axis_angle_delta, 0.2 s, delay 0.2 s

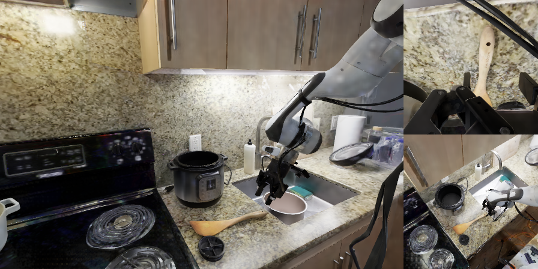R 524 -89 236, 6 47 -88, -99 13 0, 63. Camera 3 423 675, 88 -42 -24, -43 -90 -2

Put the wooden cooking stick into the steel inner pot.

position: 0.3 0.7 -1.8; rotation: 0.34 0.60 0.73 0.5; gripper: 5.7
